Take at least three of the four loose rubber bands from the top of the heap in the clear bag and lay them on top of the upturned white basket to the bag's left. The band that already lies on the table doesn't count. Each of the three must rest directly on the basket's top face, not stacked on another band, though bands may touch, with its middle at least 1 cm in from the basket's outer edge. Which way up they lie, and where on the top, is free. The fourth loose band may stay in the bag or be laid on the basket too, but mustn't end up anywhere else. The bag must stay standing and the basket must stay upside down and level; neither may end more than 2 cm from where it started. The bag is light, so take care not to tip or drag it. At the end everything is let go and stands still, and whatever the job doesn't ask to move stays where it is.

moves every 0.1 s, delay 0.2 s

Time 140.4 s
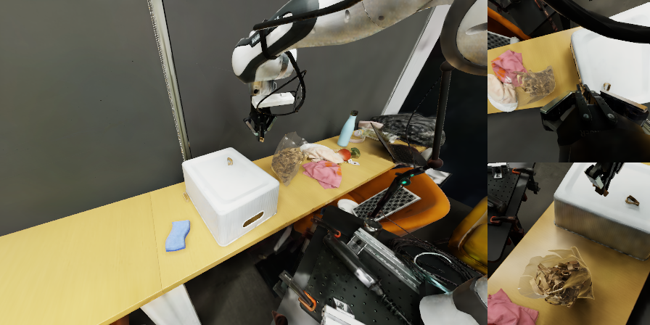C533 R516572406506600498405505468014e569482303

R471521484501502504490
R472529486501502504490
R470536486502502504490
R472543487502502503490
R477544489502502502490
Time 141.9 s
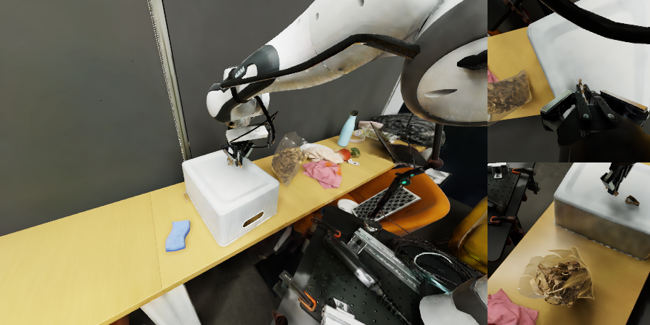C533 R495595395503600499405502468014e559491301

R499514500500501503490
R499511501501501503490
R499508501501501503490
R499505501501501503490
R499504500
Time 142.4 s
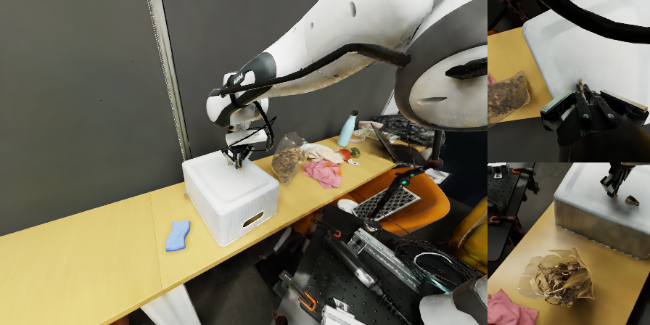C533 R495599394503600499405502468014e558493302

R499504500
R499504500
R501504500
R502503499
R501502499
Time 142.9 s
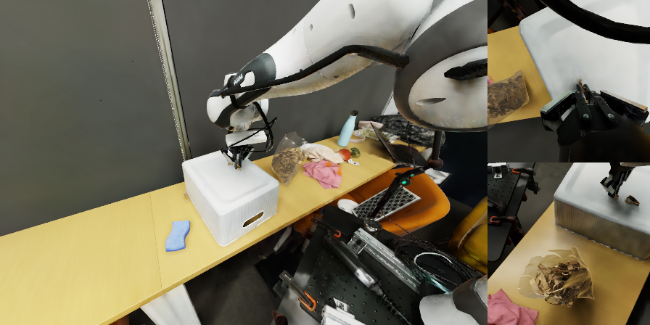C533 R494600395501600500405501470014e558493302

hold
R500498499
R501498499
R501498500
R502498500
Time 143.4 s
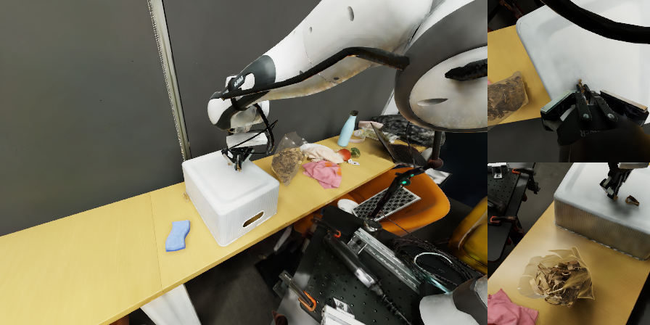C533 R494601395500600500405500469014e558493301

hold
R501499500500500500532
R500499499500500500532
R500499499499500500532
R500499499499500500522
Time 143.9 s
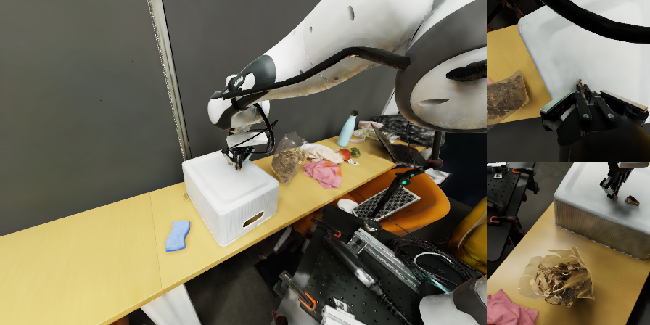C533 R495600395500600500405500469019e558493301

R502484500499500500512
R503470501
R510448504
R517432506499501499500
R531429513499502497500
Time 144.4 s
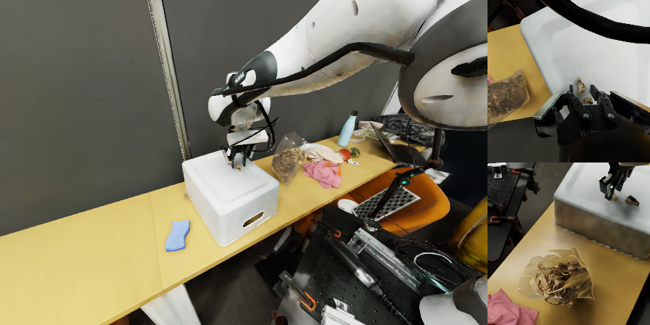C533 R495598395500600501405500469047e558492301

R542431519499504496500
R547450523498505495500
R548467524498505495500
R546481524499505495500
R535490519500503495500
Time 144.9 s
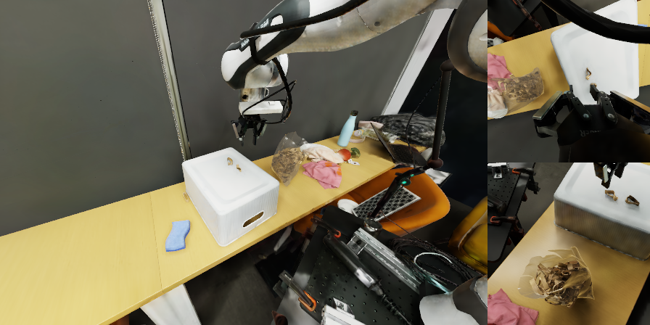C533 R507574401499600499404499474047e567482300

R535494518499503495500
R537496518499503494500
R543497521499504494500
R537497519499503495500
R539498520499504495500
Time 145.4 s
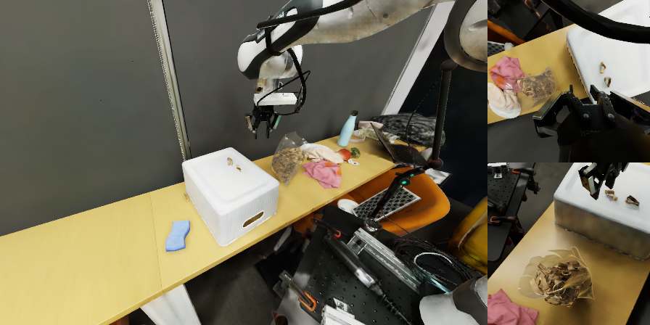C533 R520571409501600498402500479047e570481304

R540498520499504495500
R544498522499504494500
R537499519499503494500
R538500520499503494500
R539500522499503494500
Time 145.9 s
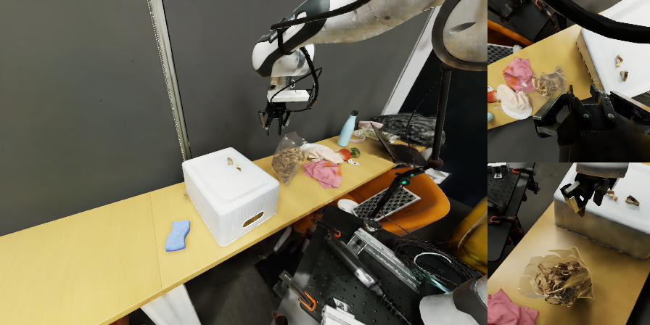C533 R534570416502600496401502485047e573481307

R543500525499504493500
R537500523499503493500
R538499525500503493500
R538499527500503493500
R542499529500503493500
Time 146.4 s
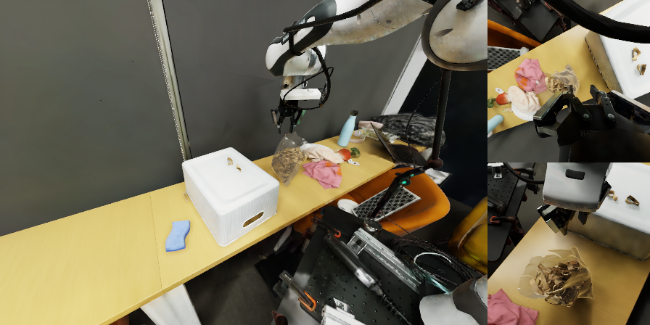C533 R547570422503600495401503490047e576481311

R535499525499502493500
R536503526499501494500
R536507527499500494500
R539511529499500495500
R531511525499500495500
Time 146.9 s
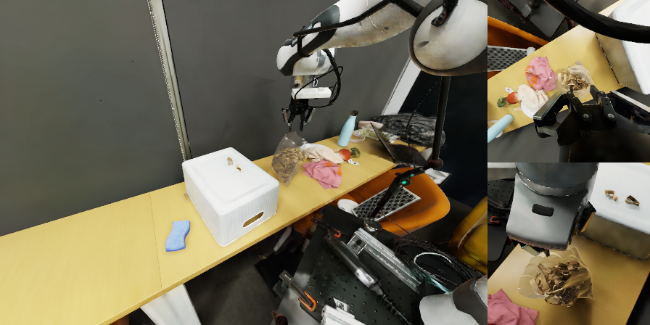C533 R560571429505600494400505494047e578483316

R522522521499500496500
R512533517500500497500
R508543516
R503550515
R500554513
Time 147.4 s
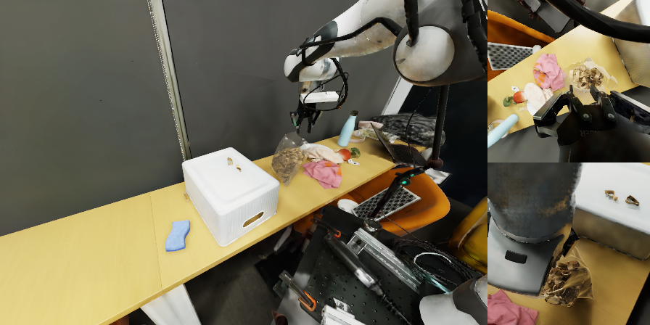C533 R571577434508599493400507494047e578486321

R499542511
R493537513
R488532514
R488524514
R488523516
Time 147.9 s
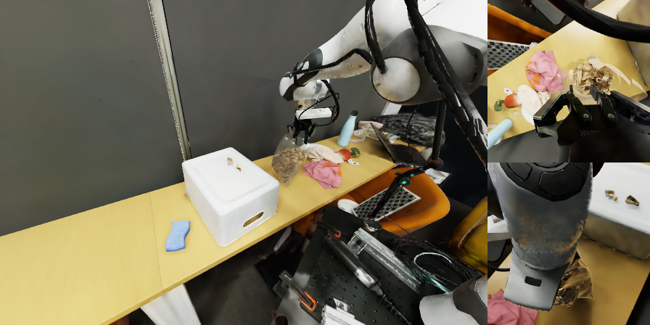C533 R571592436509599493401509494047e575493325

R489521517
R490521517
R491520516
R493516515
R495515514
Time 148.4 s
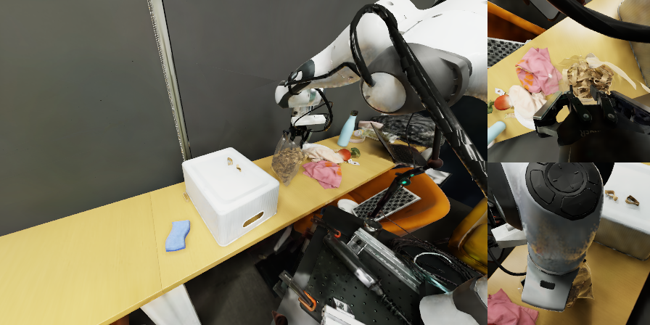C533 R567599437509599493401508493047e573497327

R496514513
R497514512
R498515511
R498515511
R498512511
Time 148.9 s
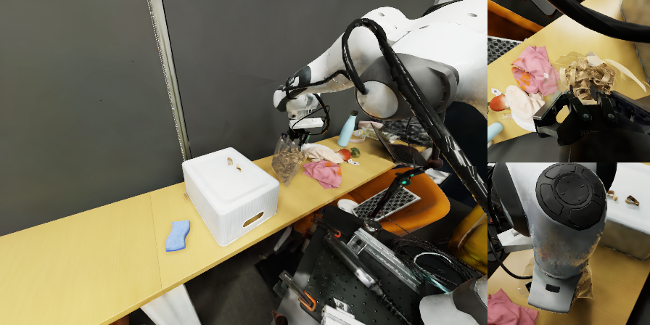C533 R567603438509599493401509493047e573499328

R498510510
R497508510
R497506510
R497506510
R497506510
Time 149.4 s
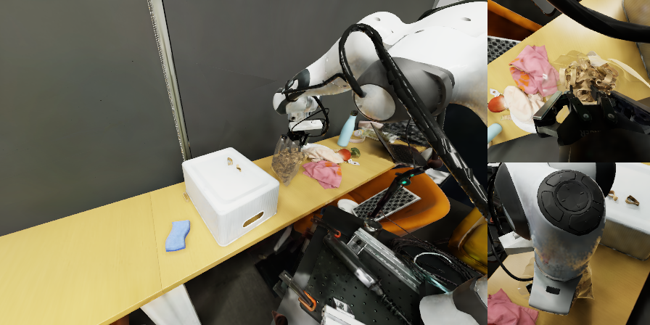C533 R567605438509599493401509493047e572500329

R498506509
R499505507
R499503505
R499501502
hold
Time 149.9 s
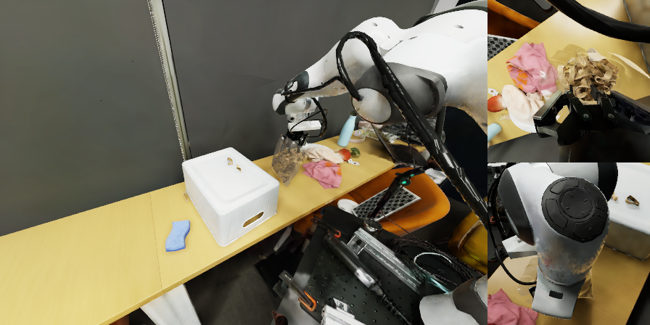C533 R566606440509599494401509494047e573502330

R500499498
R501498498
R501498497
R501499497
R501499497
R501499497
R501499497
R501499497
R501498497499500500460
R501498498499500500460
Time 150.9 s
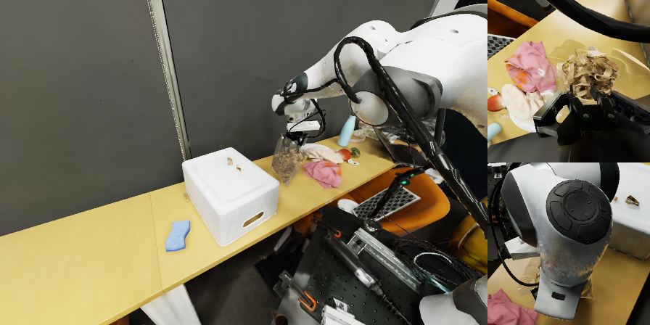C533 R566607441509599494401509494047e573503331

R501498498499500500460
R501498499500500500468
R501498499500500500472
R501498499500500500472
R501488499500500500472
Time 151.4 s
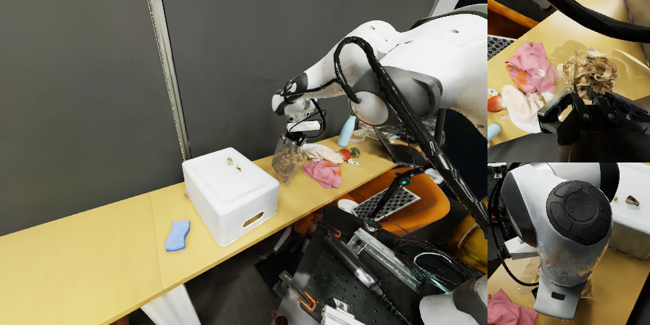C533 R566607441509599494401509494028e573503331

R501478499
R501461499
R500448499
R499437500
R498432499
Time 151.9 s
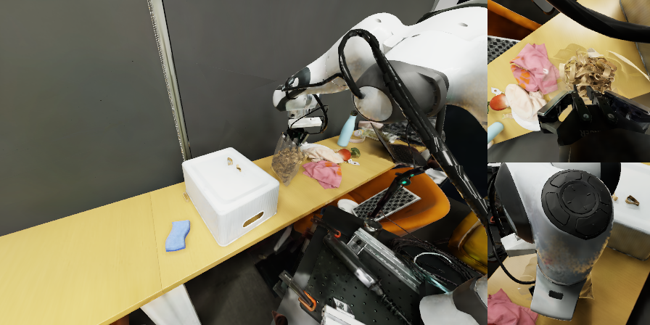C533 R567601441509599493401509494028e574500330

R498432499
R498434499
R498455500
R498476501
R498493501
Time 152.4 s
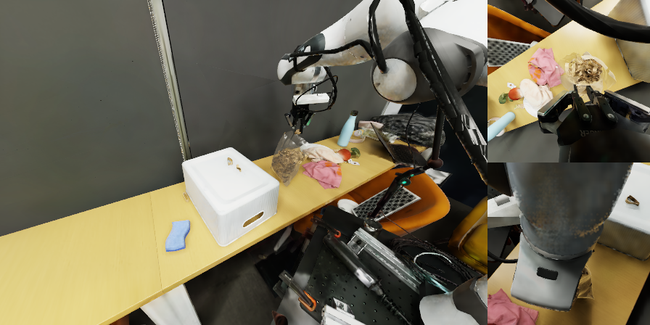C533 R567576440508599493400508494028e577493327

R499502502
R499504502
R499504503
R499503503
R499502503
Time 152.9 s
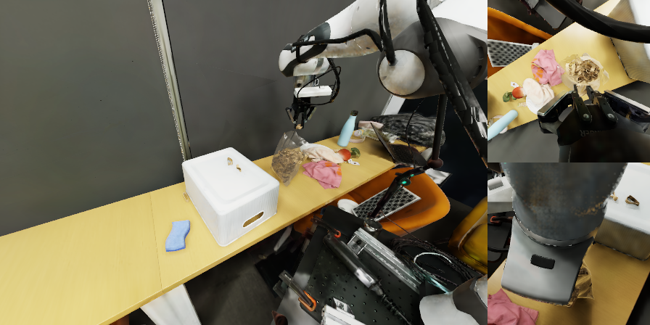C533 R566571440508599493400508495028e579491326

R499500503
R500499503
R500499502
R501499502
hold
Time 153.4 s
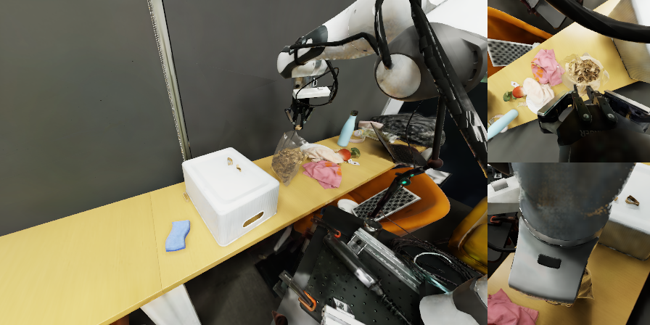C533 R566572440510599493401509494028e578492326

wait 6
R490500491
R480500482
R470500471
R464500462
R464499457
R465498454500500503490
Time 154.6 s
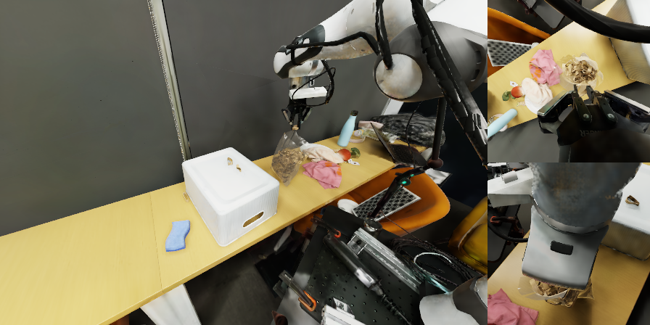C533 R561572438510599494401510494028e576491324

R468497453500501504490
R469497451500501504490
R481497460499501504490
R480498459499501504490
R478499459499501504490
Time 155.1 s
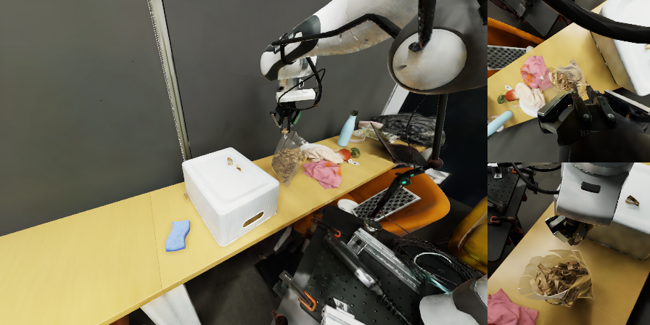C533 R546572427511599496401510494028e572486315

R474499455499500505490
R480499462499500504490
R479499460499500504490
R478499459500501504490
R473499455500501504490
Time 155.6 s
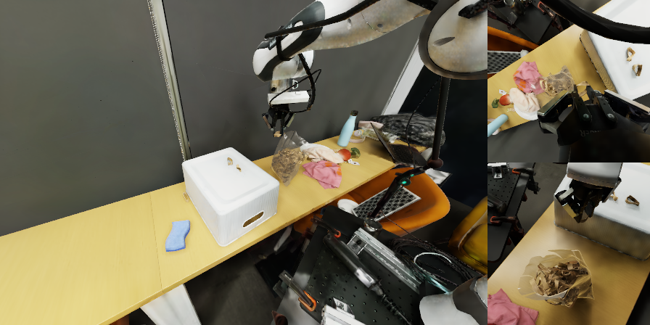C533 R536572417508600497400508494028e571482307

R480499461499500504490
R479501460499500504490
R479502459499500504490
R476503456499501504490
R472507453499500504490
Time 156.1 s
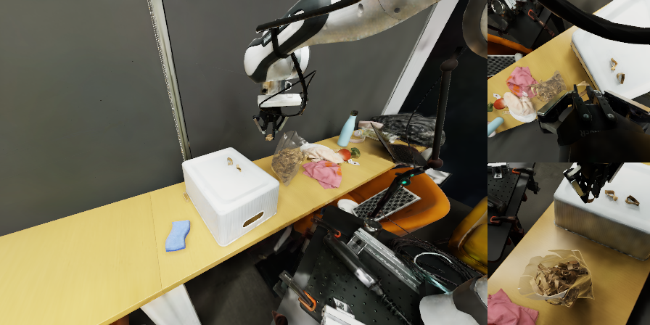C533 R526571407506600499400506494028e571479301

R471512452499500504490
R472516453499500504490
R476524456499500503490
R478530459499501503490
R481533462498501504490
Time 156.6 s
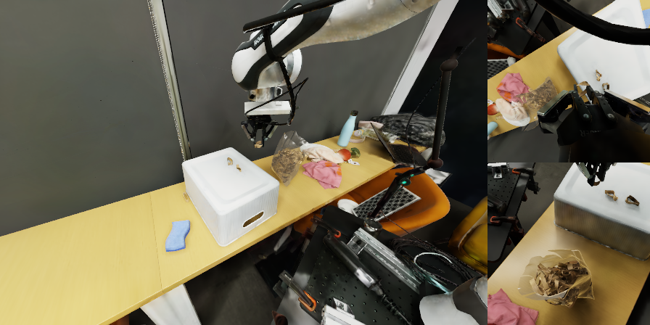C533 R514575395503600501400503494028e571477294

R484538467498501503490
R488539472497501503490
R490537478497501503490
R493534482498501503490
R495529486498501503490
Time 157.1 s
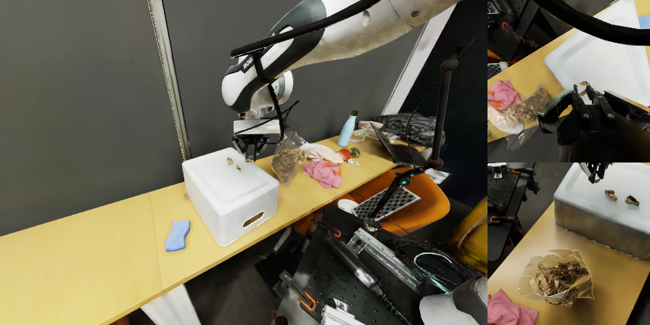C533 R507586386502600502400503494028e568478291

R497524487498501503490
R498520488497501502490
R499516489497501503490
R499514490497500503490
R499514491497500503490
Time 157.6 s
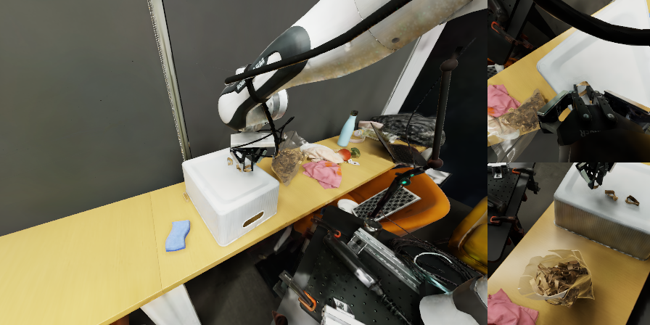C533 R505594384503600502400503494028e565481291

R499514491497500503490
R499515491497500503490
R499513491498500503490
R499510491498499503490
R500507491498499503490
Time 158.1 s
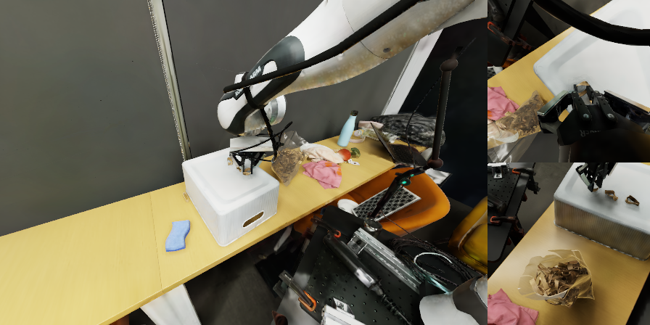C533 R505598384503600502400503495028e563482291

R500506490497499503490
R501505490497500503490
R501505490497500503490
R501504492498499502490
R501501493
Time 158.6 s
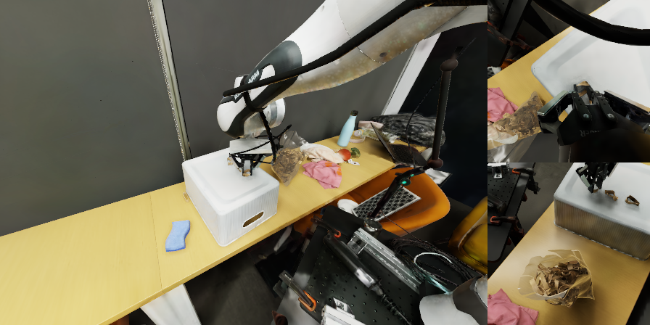C533 R504599383502600502400502496028e563483291

R500499495
R500497496
R500496497
R500496498
R500497498
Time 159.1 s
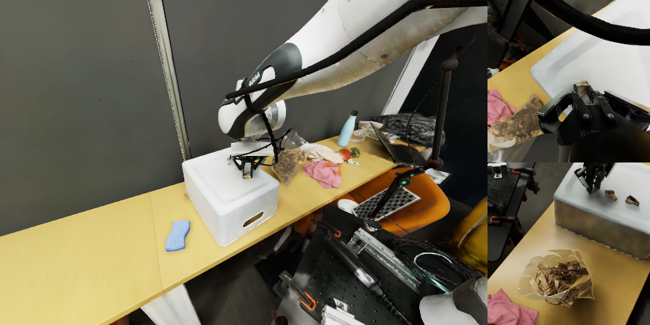C533 R504601382501600501400501495028e563483291

hold
hold
hold
hold
hold
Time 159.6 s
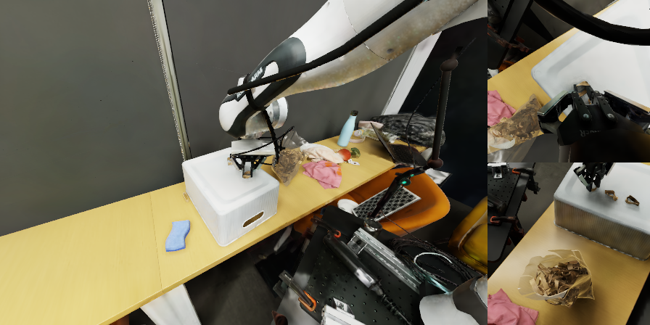C533 R504600381500600500400500495028e564482291

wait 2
R501501502
R501501502
R501501502500500500533
R501501502500500500533
R501501502500500500533
R501500502500500500523
R501490502500500500513
R501480502
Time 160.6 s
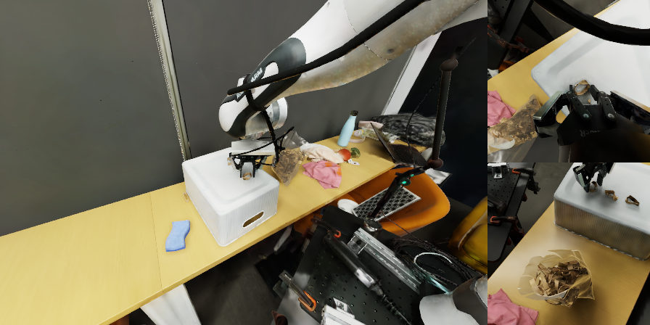C533 R504600381500600500400500495052e564482291

R501463500
R500448496
R501437489
R502432484
R504435482
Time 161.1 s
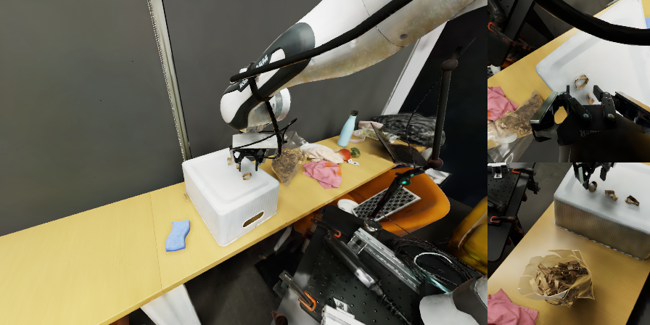C533 R505592382499600502400500493061e567479290

R505439480498502499500
R505458484498502499500
R504475488499502498500
R504489493499503498500
R504496495499503497500
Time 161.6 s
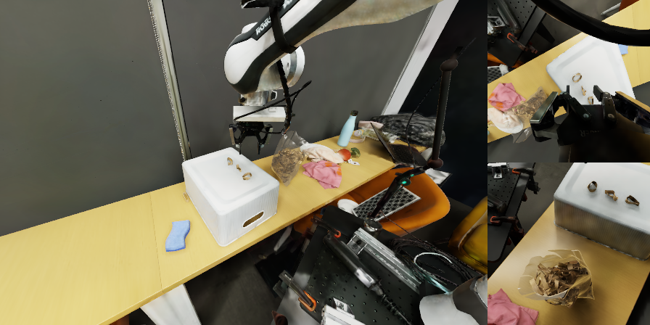C533 R505572378498600501400498493061e577471287

R504498496499502497500
R504498496500502497500
R502497497
R501497498
R500497499
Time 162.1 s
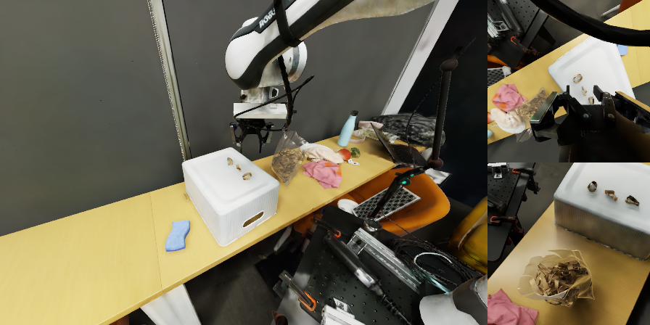C533 R506571377500600500400500494061e578470287

R500497500
R500498501
R499498500
R499498500
hold
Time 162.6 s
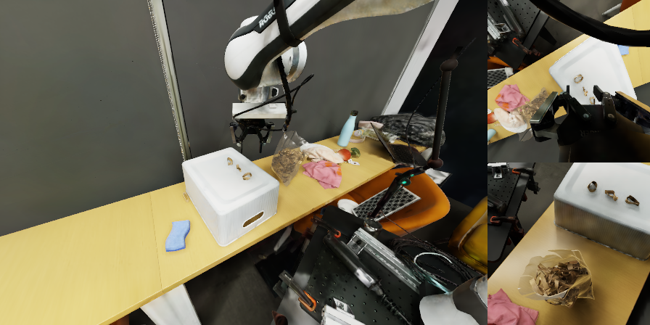C533 R506570377501600500400501495061e578470286

hold
hold
hold
hold
hold
hold
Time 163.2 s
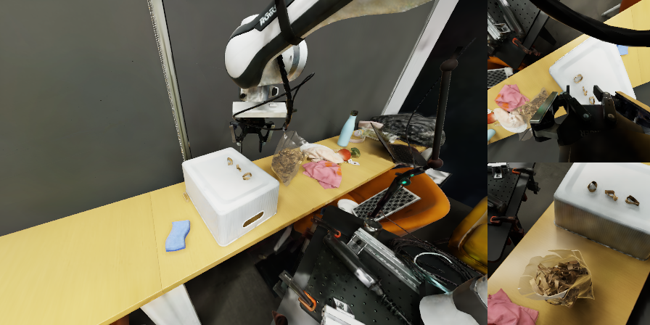C533 R506570377500600500400501495061e579469286

hold
hold
hold
hold
hold
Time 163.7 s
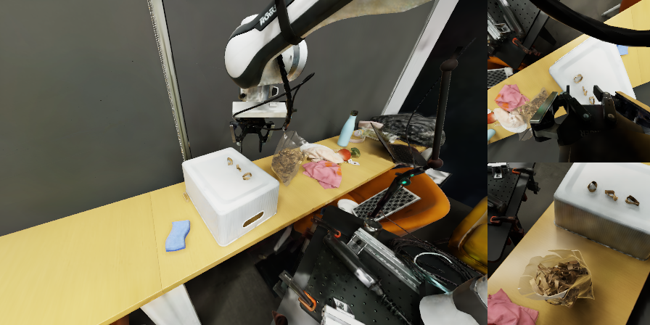C533 R506570377500600500400501495061e579469286

hold
hold
hold
hold
hold
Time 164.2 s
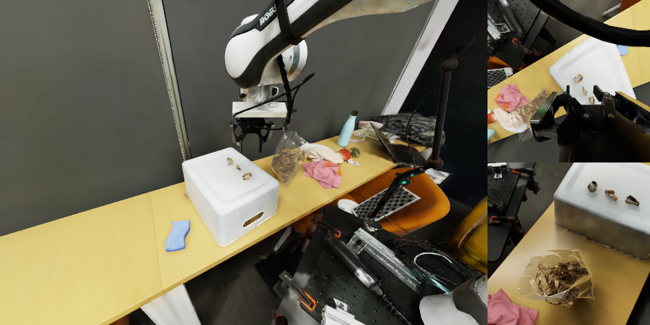C533 R506570376500600500400501495061e579469286

done
